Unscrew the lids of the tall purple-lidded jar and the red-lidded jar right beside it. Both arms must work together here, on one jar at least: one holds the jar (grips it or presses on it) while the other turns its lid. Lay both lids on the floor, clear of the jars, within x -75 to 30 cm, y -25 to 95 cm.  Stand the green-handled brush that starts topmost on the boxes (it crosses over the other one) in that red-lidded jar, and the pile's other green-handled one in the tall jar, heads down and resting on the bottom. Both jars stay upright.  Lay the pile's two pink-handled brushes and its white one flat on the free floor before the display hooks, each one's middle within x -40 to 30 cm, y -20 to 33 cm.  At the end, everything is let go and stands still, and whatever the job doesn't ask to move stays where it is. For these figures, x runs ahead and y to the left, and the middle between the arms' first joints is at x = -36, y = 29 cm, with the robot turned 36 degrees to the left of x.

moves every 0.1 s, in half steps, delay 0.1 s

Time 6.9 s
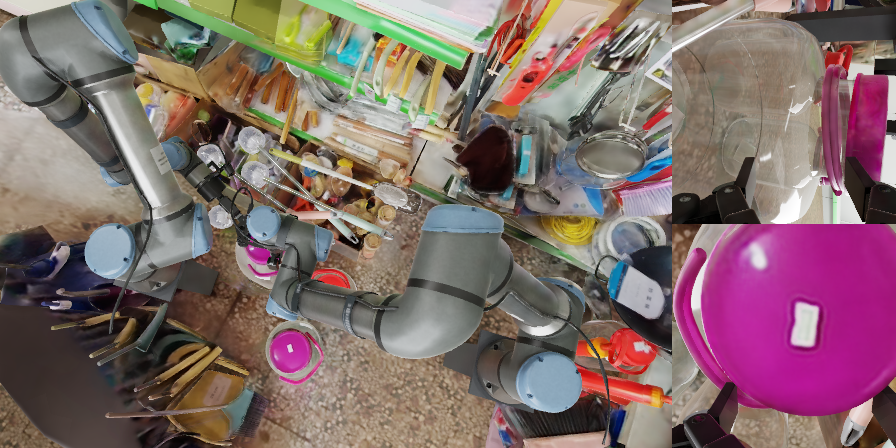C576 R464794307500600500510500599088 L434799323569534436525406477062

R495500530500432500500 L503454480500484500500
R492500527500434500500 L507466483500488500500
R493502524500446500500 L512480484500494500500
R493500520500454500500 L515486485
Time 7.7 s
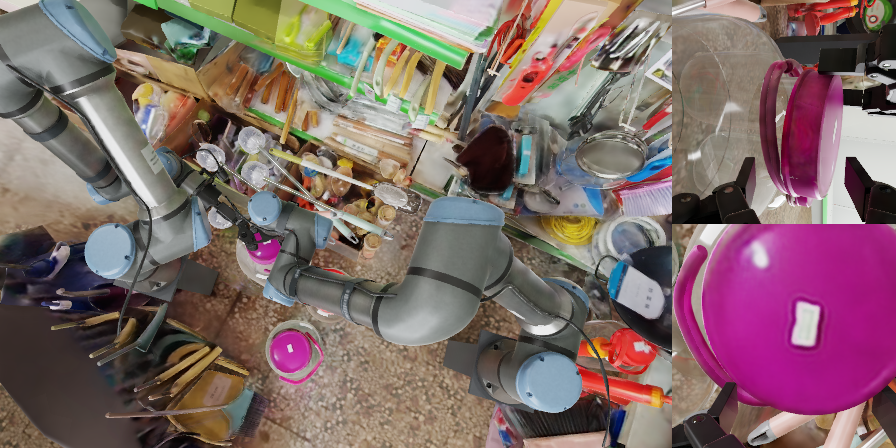C576 R465793314501600500459500591088 L439791317574534442527406479062

R498392501 L511498492500500500494
R496388500 L506498494
R493410499
R495436498
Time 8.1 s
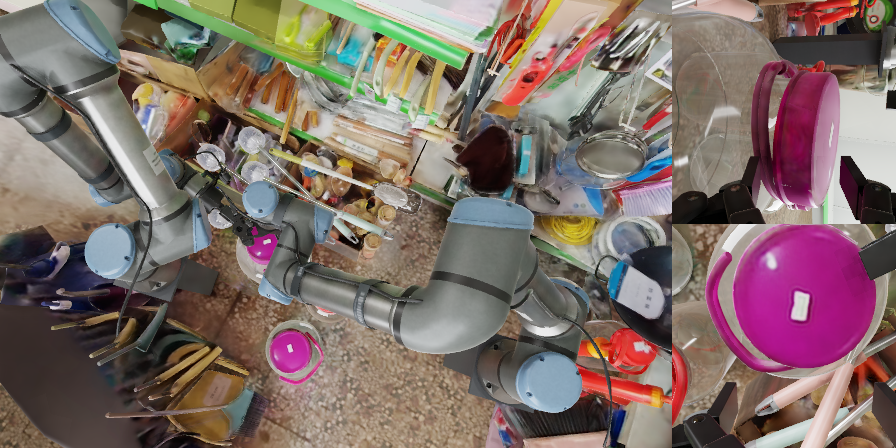C576 R465774314501600500459500591088 L440790315574534442527406479056

R495470498
R497484499
R497494499
R497496499
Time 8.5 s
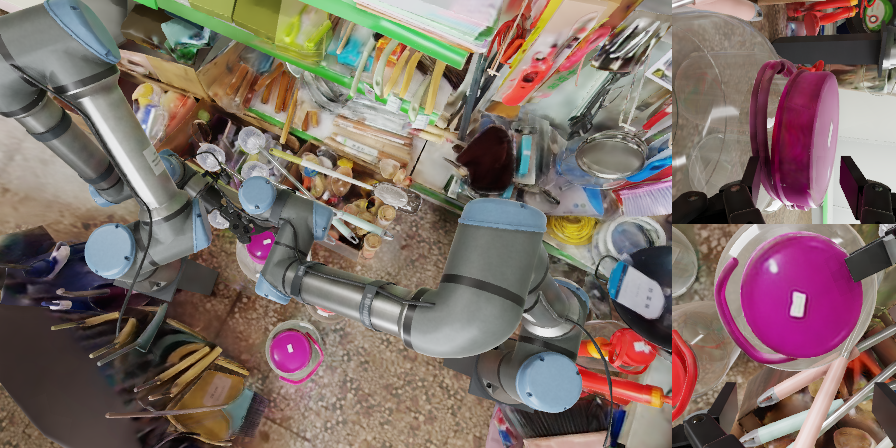C576 R464771314501600500459500591088 L440790315574534442527406479056

R497496499
R497496499
R497496499
R497496499
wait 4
R515496510500506500500 L504500503500500500488
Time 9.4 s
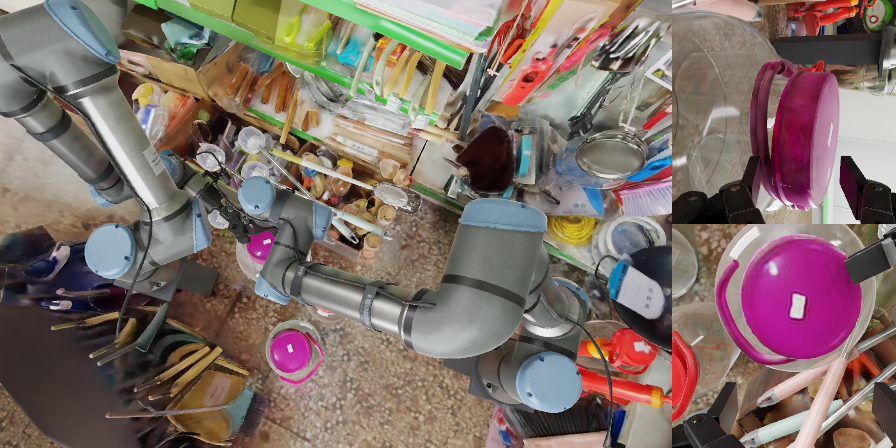C576 R464771314500600500459500591088 L440790315574534442527406479056

R531492520503510501500 L506500503500500500488
R572484545504524500500 L508500502500500500487
R598480563508534498500 L504500500
R615488579508542498500 L503500501500500500460
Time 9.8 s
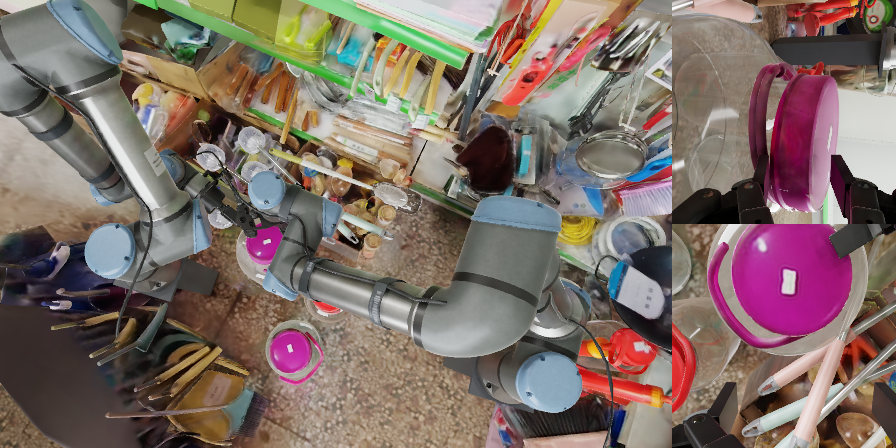C576 R474768321501600502471498596088 L441790316574534442527406479043

R614502582510542497500 L503500501500500500460
R611526584510544497488 L502500499500500500460
R606542584510544497488 L502500499500500500463
R600564585509544500476 L500496500500500500463
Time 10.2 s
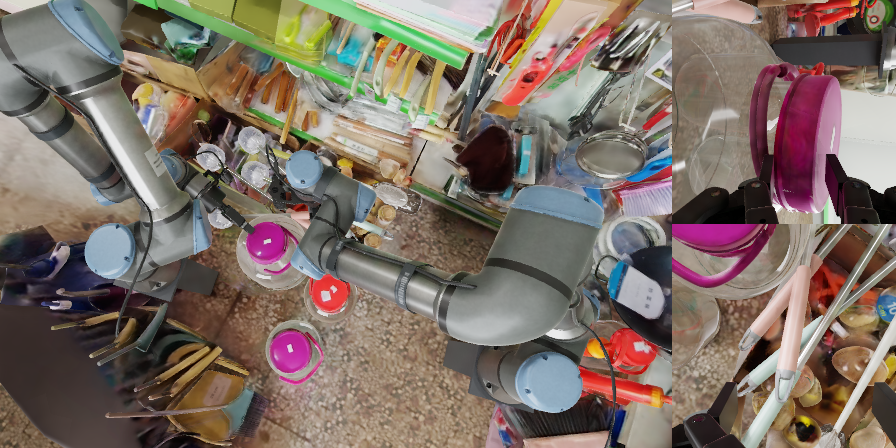C576 R494770336503600508498492600077 L442790316574534443527406479037

R600580585508544498486 L500494500500500500463
R597590584508544498476 L500490500
R596592582509544495486 L502490499
R586596576507538496479 L502492499
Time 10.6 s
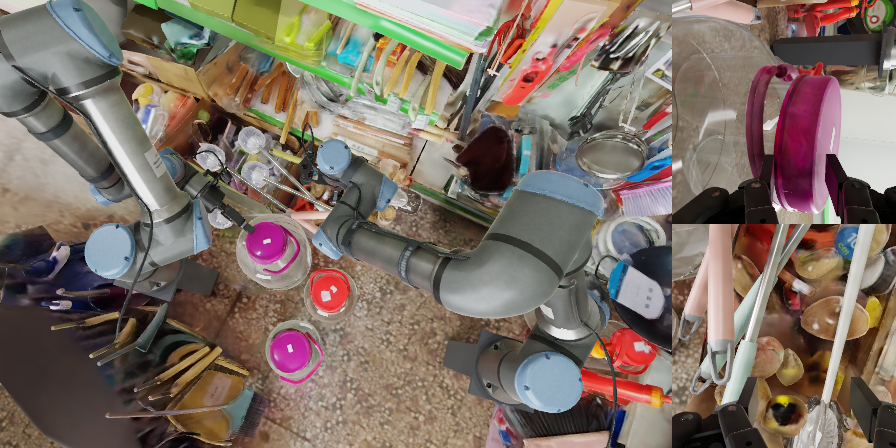C576 R511784351507599512526486596053 L441789316574535443527406479037

R577598568505534497489 L502496499
R551596548504520500491
R531594529502510499500
R514572513
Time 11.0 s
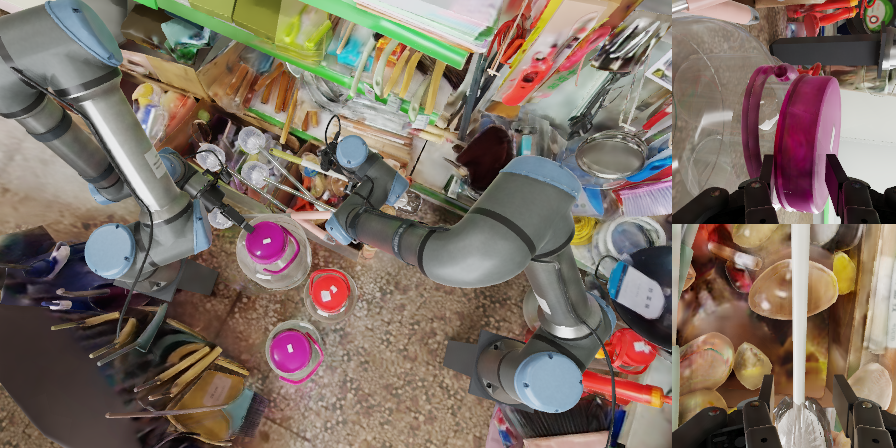C576 R521801361509599514540483590042 L442789316574535443527406479037

R511550508
R505524502
R504514500
R503506501
